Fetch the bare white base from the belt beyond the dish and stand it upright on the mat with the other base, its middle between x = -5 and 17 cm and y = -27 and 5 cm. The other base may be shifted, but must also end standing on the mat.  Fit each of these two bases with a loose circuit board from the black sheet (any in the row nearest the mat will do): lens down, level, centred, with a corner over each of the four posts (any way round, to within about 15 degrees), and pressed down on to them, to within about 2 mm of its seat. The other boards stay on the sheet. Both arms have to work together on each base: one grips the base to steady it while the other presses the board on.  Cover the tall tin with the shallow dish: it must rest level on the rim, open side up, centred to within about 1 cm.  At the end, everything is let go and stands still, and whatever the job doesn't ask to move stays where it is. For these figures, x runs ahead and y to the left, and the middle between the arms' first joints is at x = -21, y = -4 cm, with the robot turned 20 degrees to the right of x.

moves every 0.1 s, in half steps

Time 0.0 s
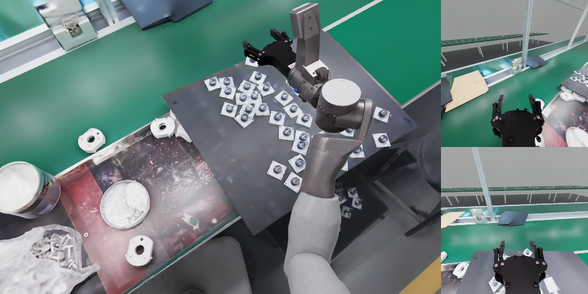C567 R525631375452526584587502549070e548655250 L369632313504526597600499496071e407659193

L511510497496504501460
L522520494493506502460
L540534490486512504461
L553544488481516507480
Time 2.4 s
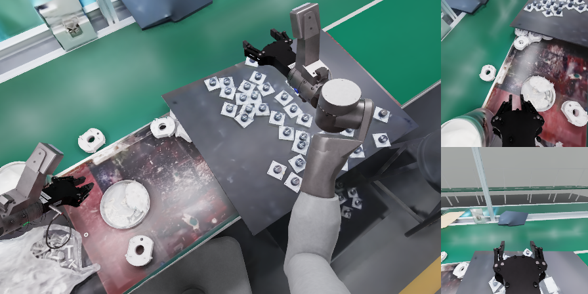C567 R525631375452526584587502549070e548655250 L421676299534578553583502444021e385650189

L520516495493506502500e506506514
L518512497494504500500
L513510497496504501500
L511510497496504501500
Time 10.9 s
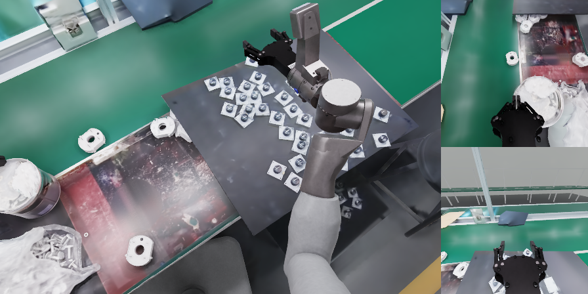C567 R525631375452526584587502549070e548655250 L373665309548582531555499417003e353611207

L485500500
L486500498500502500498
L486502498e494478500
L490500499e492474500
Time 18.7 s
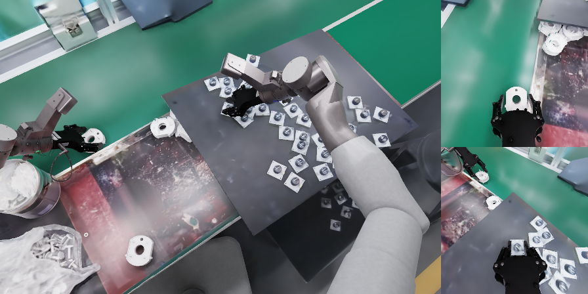C567 R508681356438576518527500596027e578627270 L410694338539582543574500433063e368627230

R504504499501500498467 L500506500500500500460
R502500501500500500480 L500502500500500500460
R500502500500500500482 L500500500500500500460
R500502500500500500482 L500500500500500500460
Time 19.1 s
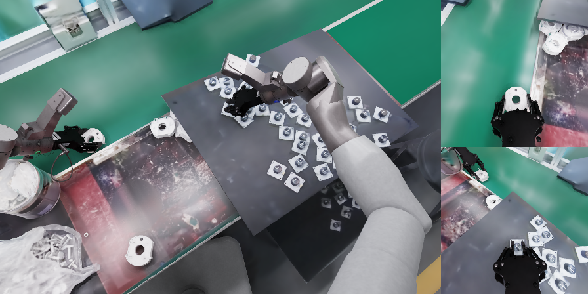C567 R508681356438577518527500596019e579626270 L410694338539582543574500433057e368627230

R498502499500500500482 L500500500500500500460
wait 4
R500488500 L500492500
R500476500498500501490 L500484500
R498452499495504509490 L508464492500504500490
R496436499493506517490 L519450483500510500490
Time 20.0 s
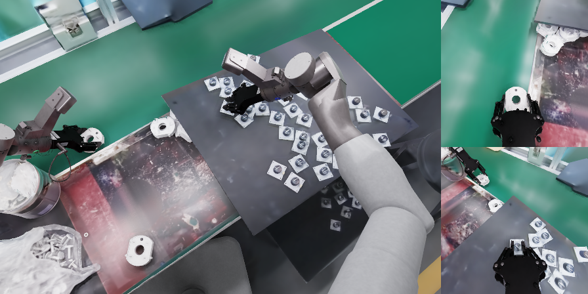C567 R507675356435574516529504596019e580625270 L411690337540582542573499432057e367625230

R497440497492508523490 L536456468502516501490
R495452496489508524490 L545470457502522501490
R495464495490508520490 L546482453499522502490
R495466495491508518490e513492491 L546490453499520502490
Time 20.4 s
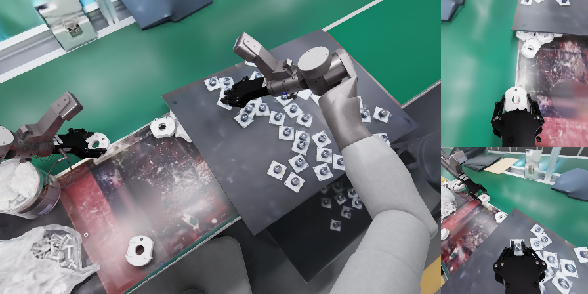C567 R505665355425564515532516593019e581625268 L420684329545582537563500423057e364623227

R493466490490508520490e515492490 L551494450500522500490
R493466490491508518490 L553500444500524500490
R496480493493504510490 L532502465500514500490
R494480492494504513490 L533502464498514499490
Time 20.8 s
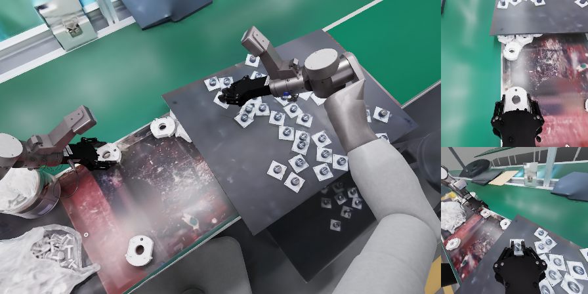C567 R504660353419557515534524591019e583625266 L428684321549581531554500416057e363622226

R490470491491506518490 L544502454499520502490
R489466489490508520490 L555502445499524502490e502510492
R492478492494504513490 L535502464500516500490e504510495
R491480489494504513490 L537504465499516498490
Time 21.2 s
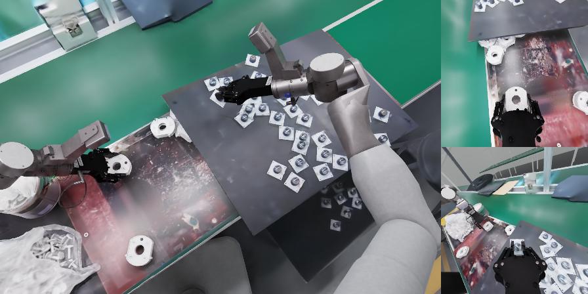C567 R501654351413547516534534588019e584627264 L437685312552582524542500409057e363624225

R487470488491506518490 L545506457500520500490
R487466488490506520490 L552510446500522500490
R492480492494504513490 L535506464500516500490
R490478491492506514490 L527512470498512499490
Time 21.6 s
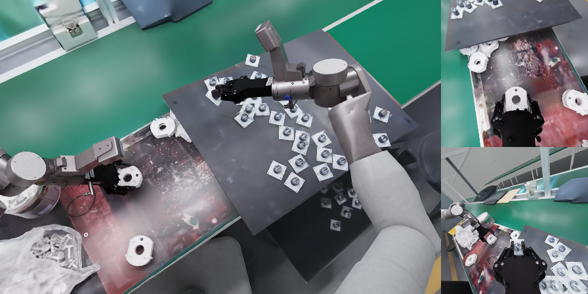C567 R499649349409537517533543584019e584629261 L444686305555582518531500405057e363624225

R487470488491506518490 L526516474500512500490
R489470487491506518490 L529518471500514500490
R492480492494504513490 L521514477498510499490
R494484492495504511490 L512510487
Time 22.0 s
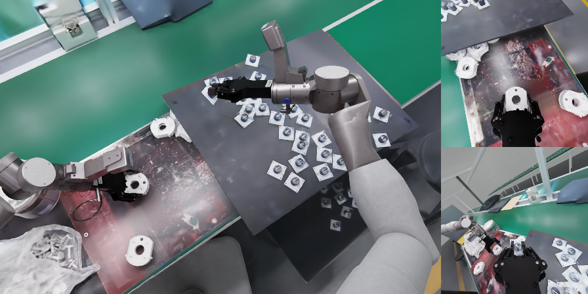C567 R497644347406528519531551580019e583632258 L449689301556582514524500403057e364625225

R493482494495504511490 L504510493
R494482492495504509490 L501510496
R493484494495502509490 L501508498
R493486494495502509490 L502506499
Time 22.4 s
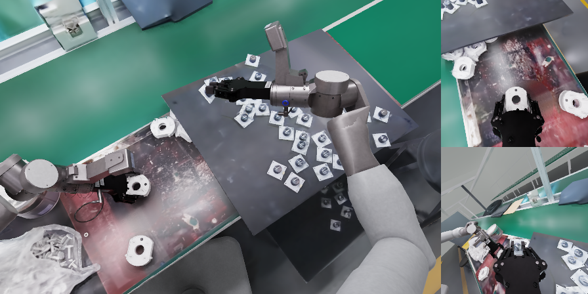C567 R496641346405522520529556578019e583634256 L449690300556582513524500403057e364626225

R495486495495502509490 L501508496499502502490
R495486495497502510490 L501508496
R497490497 L501504498
R499496498
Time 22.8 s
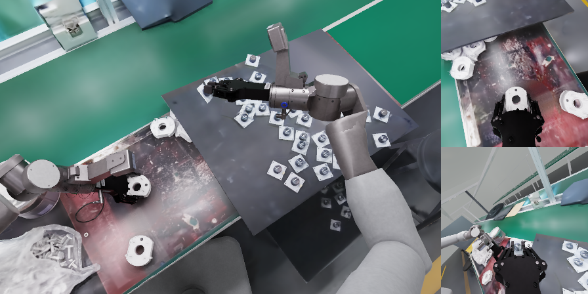C567 R495639345404518521527559576019e582635255 L449691300556582513523500403057e365626225

R500496500
hold
R500496500
R500496500
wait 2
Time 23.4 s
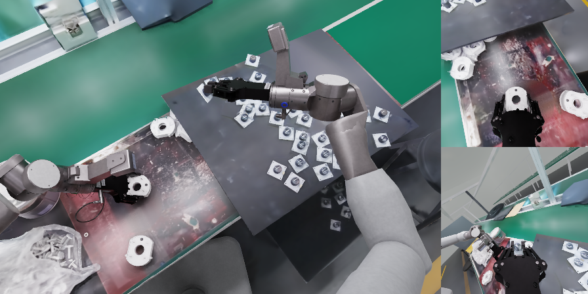C567 R495639345404518521527558576019e582635255 L449691300556582513523500403057e365626225

hold
L501502498500500500514
L500502500500500500514
R496498499498502501490 L500488500500500500512
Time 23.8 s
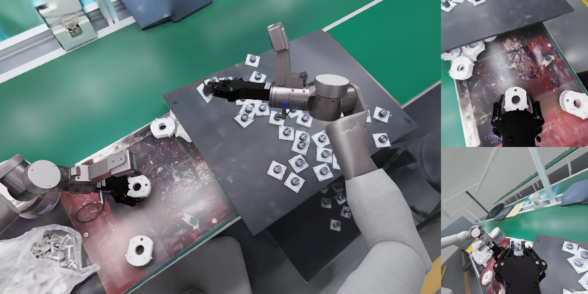C567 R495639345404518521527558576019e582635255 L449692300556582513523500403067e365626225

R492496498 L500472500
R485492494496502507490 L499450504500498494500
R479488492495504511490 L497436510497494489500
R476490489494504513490 L495438519495488480489
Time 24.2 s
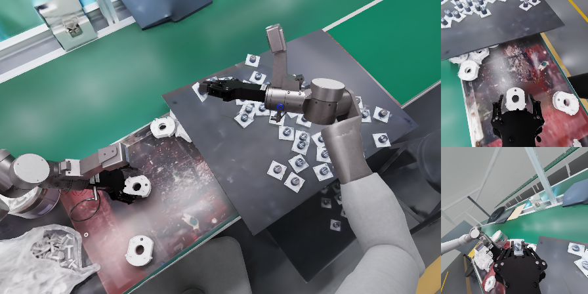C567 R491637344404513523526562574019e580638253 L450682301561579512525496403068e363624225

R476488489494502513490 L495442524493484471489
R475488491492504512490 L492452523490482468492
R474486491492504512490 L491454525490482468500
R472488488494504513490 L491454525490482468500
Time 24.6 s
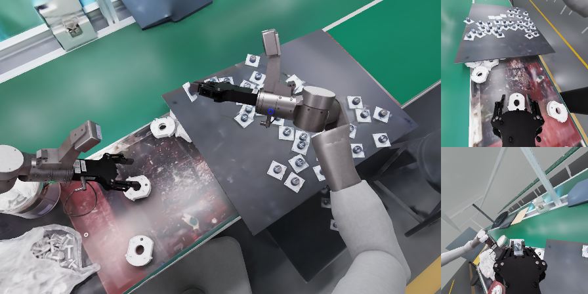C567 R486634342403505525522568570019e576643250 L450672305575564516534483408059e363625221

R474488489494504513490 L491454525491482466500
R474486489494504513490 L491454525491482466500
R476486489494504513490 L492456523490482468500
R474486489494504513490 L491456525492482469500e512526480
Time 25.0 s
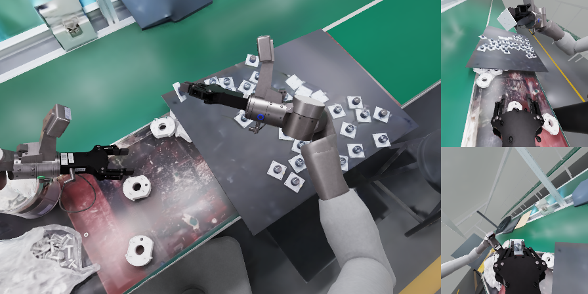C567 R481631341404498528518573566019e571647247 L449662309586546522539468414059e363628218

R474486491494504513490 L493454525492482469500e516530481
R474486491494504513490 L496452522489482466500
R475486491494504513490 L494454523489482466500
R476486489494504513490 L492456523491482466500
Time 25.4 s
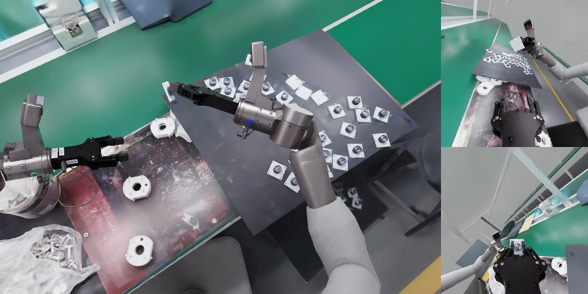C567 R476628339406491532513577563019e566651244 L448652314592525530539452422059e366633214

R475486491494504513490 L494456523491482466500
R474486491494504513490 L494456523490482468500
R474486491494504513490e460520480 L494454523490484468500
R472486488492502512490e460520480 L494452521491484466500
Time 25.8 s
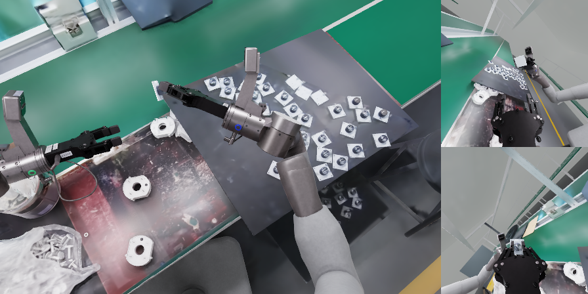C567 R471625337408484535508580559019e560655240 L448643319591506540535438430059e370638211

R474486489492504512490 L494454523491482466500
R476486489494504513490 L494456521491482466500
R474486489494504515490 L495452519491484466500
R472488490494504513490 L495452519491484466500
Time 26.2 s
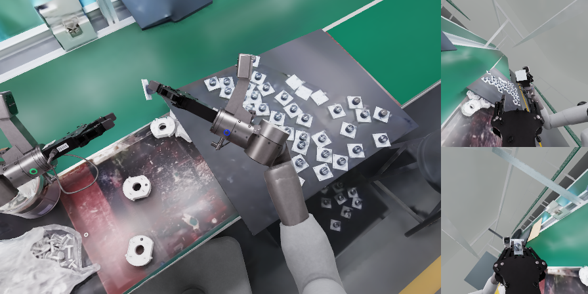C567 R467623336411477539503583555019e553657237 L446634323585488552526425439059e375643208

R472486488494502513490 L494452521491484466500e546538484
R484492491496500507490 L497470512495490480500e534528491
R483494493496502507490 L497472510497492482500
R483492493496504507490 L494468513495490480500
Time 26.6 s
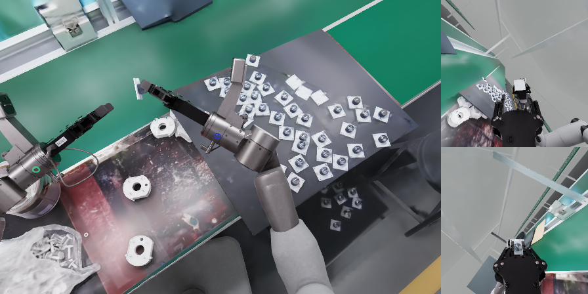C567 R463621335413473542499585552019e549659234 L446627326577477559518419445059e381649207

R480492490496502507490 L497468512495490480500
R489494495 L498480506497494489500
R491496495499500504490 L497484503497494489500
R491496495498500506490 L494482507497494489500
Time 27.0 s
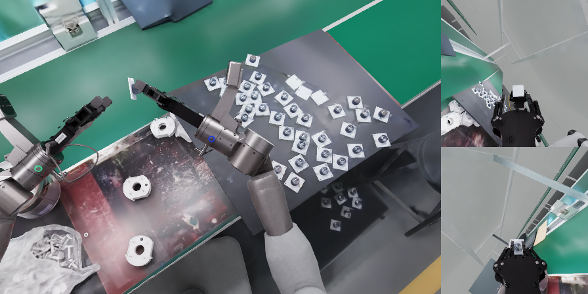C567 R461619334415471543496586551019e546659233 L446624328572472564513416448059e385651205

R489496495 L496482505497494489500
R489496495499500504490 L496482507499494489500
R491496495497502503490 L498482506499496489500
R489498495497502503490 L496482505497496489500
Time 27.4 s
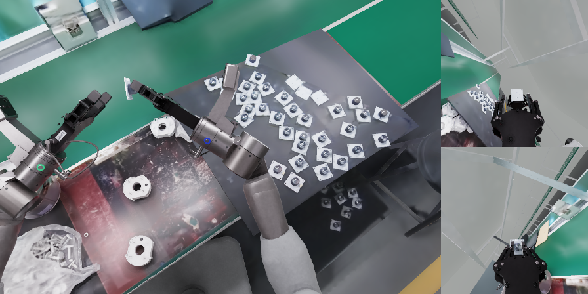C567 R460619333416469544495587550019e544660231 L445621329567468566508414450059e388653205

R493498496 L497486503498496493500
R495500496e508498502 L498492501
Re511498505 L498496501
L496496501
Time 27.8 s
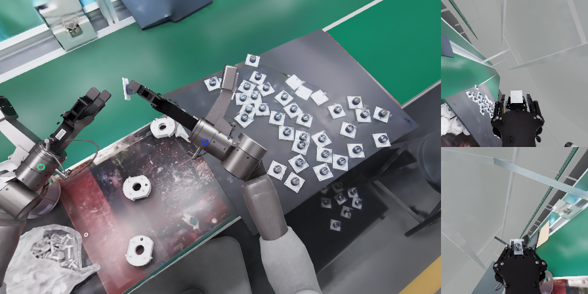C567 R459618333416469545494587549019e545660231 L445620330566467567507413451059e389653205

L496496501
L496496501
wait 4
L508498500
L516498502
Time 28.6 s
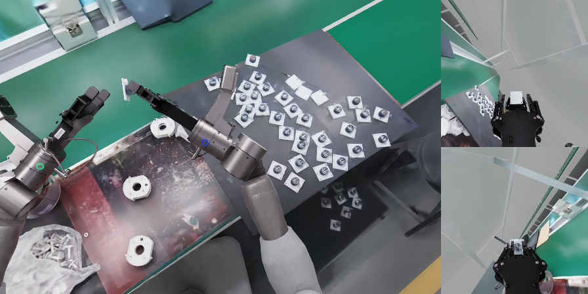C567 R459619333416469545494587550019e545660231 L445619330566467568507413451059e389653205

L529498506
L535498508
L532498505501500498500
L526498503
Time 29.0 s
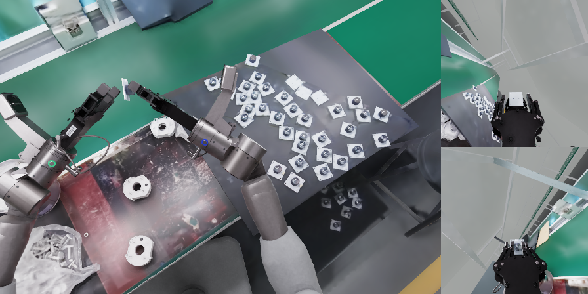C567 R459618333416469545494587550019e545660231 L451619331565466568507413451059e392654207

L524500503
L520500502
L518500501
L518498503
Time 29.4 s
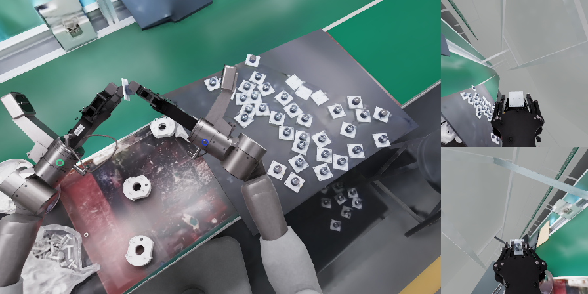C567 R459619333416469545494587550019e545660231 L454619332565466568507413451059e394655208

L518498503
L516500500
L512502501500502500460
L506500500500502500460
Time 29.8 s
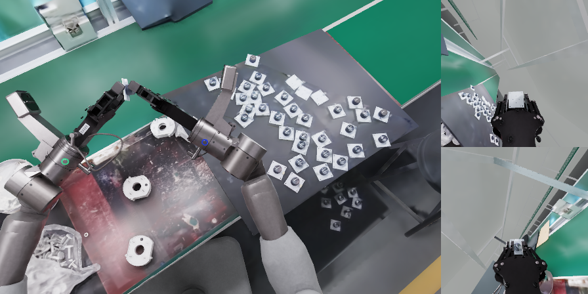C567 R459618333416469545494587550019e545660231 L457619332565466568507413451044e395656209

L502500499500500500460
L502500499501500498460
L502500499501500498460
L502500499500500500460
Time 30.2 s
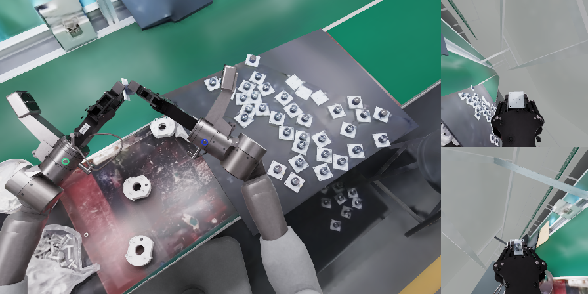C567 R459618333416469545494587550019e545660231 L457619332565466568506413451041e395656209

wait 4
R500500500499500502514
hold
hold
R500500500500500500493
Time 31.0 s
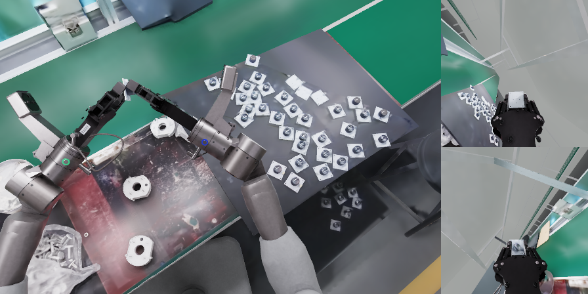C567 R459618333416468545494587550030e545660231 L457618332565466568506413450041e395656209

R500500500500500500491
R500500500500500500494
hold
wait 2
R508500502 L492502500
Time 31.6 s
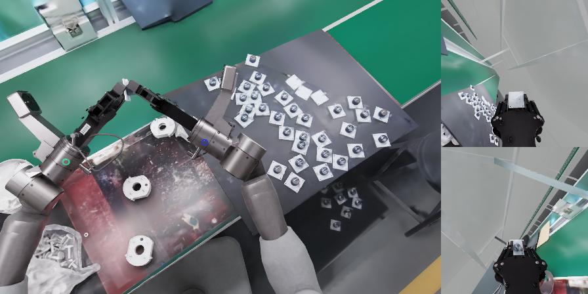C567 R459618333416468545493587549023e546660231 L457619332565466568507413451041e394655209

R518500503 L486502498
R536500506506496493540 L480510490504506509490
R548500505511492489540 L480518484506510516490
R550506506519488483534 L480528484510510525490
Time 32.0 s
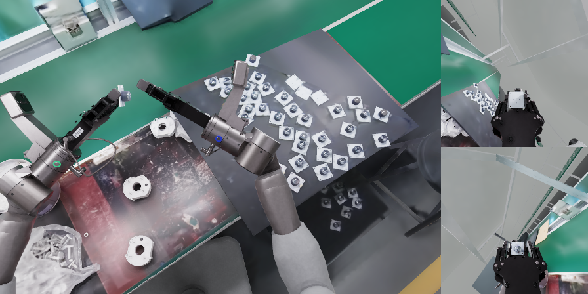C567 R464618333414470541495585552055e550659233 L454621330570469564509415449041e391654208

R543514502522486479515 L487534478512514530490
R524532494525486478506 L490538476512516532490
R506542485525486478500 L490538476511516534490
R492552477523484477500 L492538475511516534490
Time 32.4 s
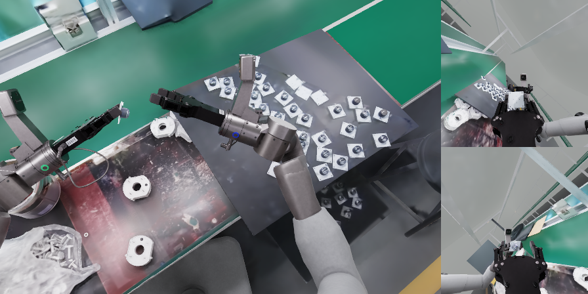C567 R469625330405478524501573568070e563653241 L452629325583483553524425439041e380647209

R489554474523484477500 L492536475511516534490
R489554474523484477500 L492536475512516532490
R489554474523482477500 L492536475512516532490
R489554474523482477500 L492538475511516534490
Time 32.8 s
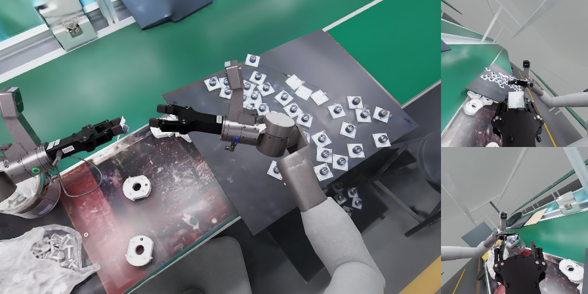C567 R467637324401491510502560580070e569649246 L451638319591500542533437429041e372641211

R488554476523484477500 L490536475511516534490
R489552474523484477500 L490536475512516532490
R489552474523484477500 L492536475512518532490
R489552474525484478500 L492536475514518533490
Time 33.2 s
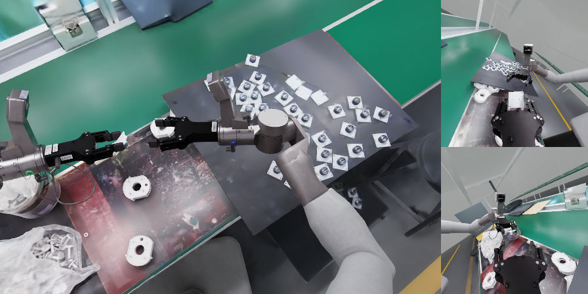C567 R464648318400507498501545589070e572646250 L449646314593520532537452420041e367635213

R489550474525484478500 L490534476514516533490e484478506
R489550472523482477500 L493534473512516532490
R489550474522482479500 L495532472512516532490
R489552474524484480500e498494516 L493534471512518532490
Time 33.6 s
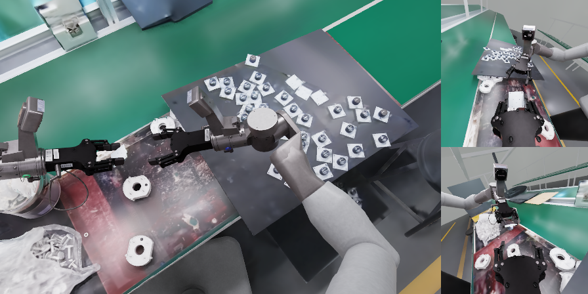C567 R462658313403522489497531595070e573643254 L447653310589537525538467414041e364631214

R489552474525484478500 L493534471512518532490
R487548472522482479500 L493534473512518532490
R487548472522482479500 L495534472512518532490
R489546474522484481500 L494530476512516530490
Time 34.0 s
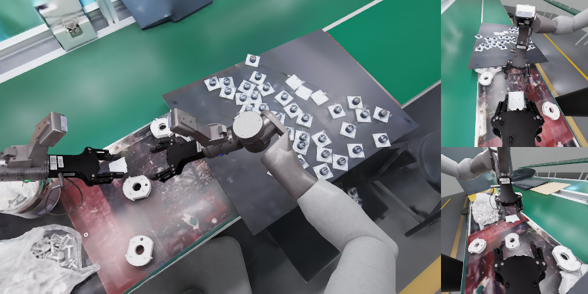C567 R460671307410541483488514598070e572642257 L445662304579558519533485407041e361626216

R489536478519486484500 L496524476510514525490
R492528483516490488500 L497520481507512521490
R494514492508494492500 L499512487503508511490
R496512493506496493500 L501508490504506509490
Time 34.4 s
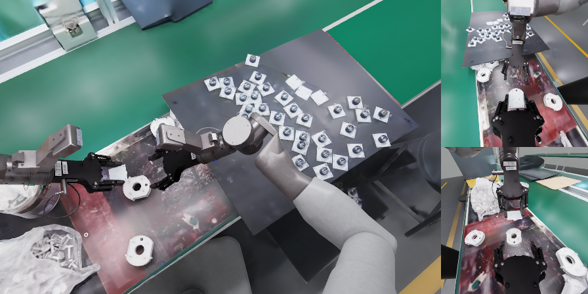C567 R459677304415550482483507598070e572641259 L444665301572567516528493404041e360623216

R496514493508496494500 L498510491504506509490
R496514491508494494500 L499510489504506509490
R496510493507494496500 L496510491504506509490
R495508495507496496500 L498508491502506509490
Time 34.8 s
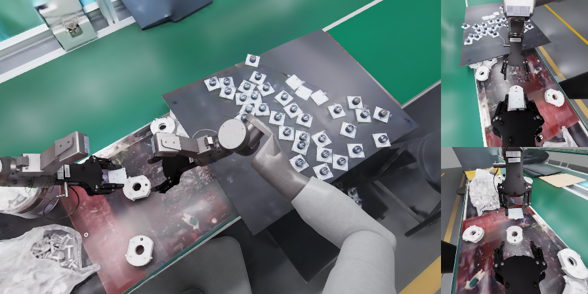C567 R458680303418554482480502598070e571641260 L443668300568571516525497403041e360622217

R496510493505496495500 L498508491502504507490
R496510493505496495500 L500508492502504507490
R497506495503496497500 L500508492502504507490
R497500497 L502502494
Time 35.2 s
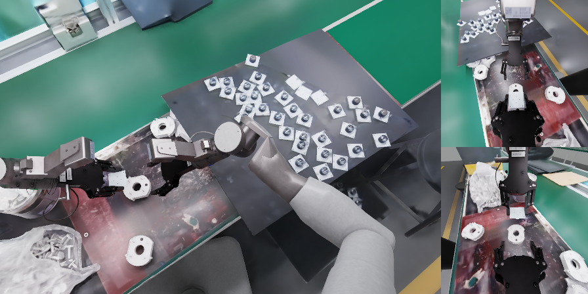C567 R458682302420557481477500597070e571641260 L443669299565574515523500403041e359622217

hold
hold
hold
R492508500 L502506499
R483516495 L506512500
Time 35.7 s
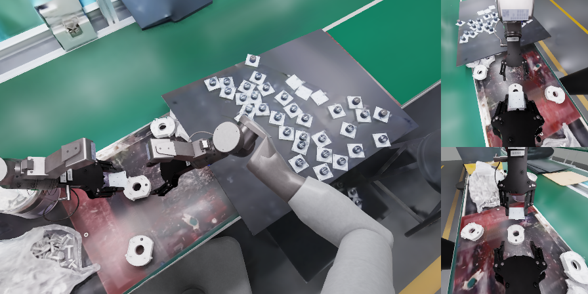C567 R457683302420557481477500597070e570642260 L443670299565574515522500403041e360622217

R471526492 L514522502
R467530491502500501500 L515528504
R472528490 L516526502
R483516493 L510516501
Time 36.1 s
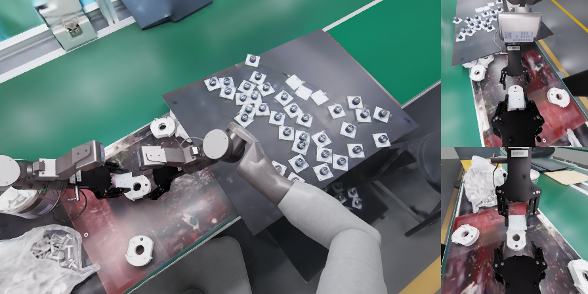C567 R451687300420557482477499597070e566644260 L446674299565575515522500403041e361624218

R487514494 L510514501
R487514496 L510514503
R487514496 L510514503
R488512497 L508512502
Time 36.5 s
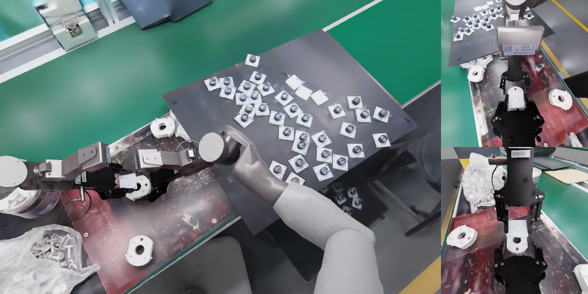C567 R449690300420557482477499597070e564645260 L447676300565574515522500403041e362625219

R488512497 L508512502
R488510497 L508512500
R490510497 L508512500
R492508498 L506510502
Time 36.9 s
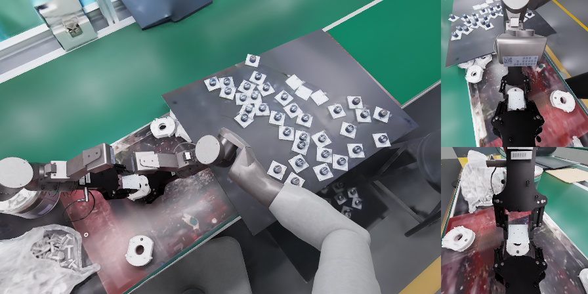C567 R447693299420557482477499597070e562646260 L449679300565574515522500403041e363626219

R496504499500500500460 L502504501
R498500499500500500460
R499500502500500500460
R499500502500500500460
